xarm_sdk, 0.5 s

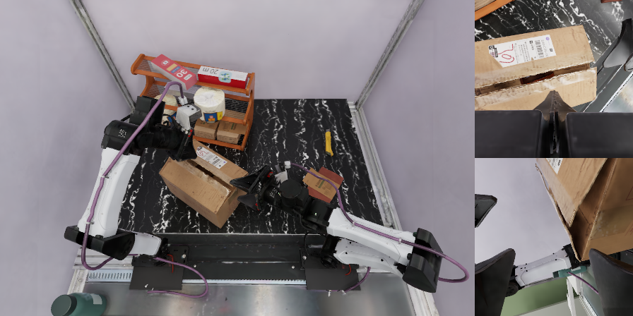R 161 16 246, 55 79 -25, -14 -21 -97, 89. L 243 153 332, 36 -62 -70, -71 -67 22, 0. Camera -159 2 975, 51 3 -86, 1 -100 -2
right.set_servo_cartesian([161.3, 16.1, 246.3, -104.8, -0.1, -35.0])
right.set_gripper_position(844)
left.set_servo_cartesian([242.7, 152.8, 332.4, 162.3, -42.4, -34.6])
left.set_gripper_position(0)

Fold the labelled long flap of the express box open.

right.set_servo_cartesian([178.9, 36.7, 249.2, -105.1, 0.0, -35.1])
right.set_gripper_position(846)
left.set_servo_cartesian([242.9, 152.7, 332.6, 162.4, -42.4, -34.7])
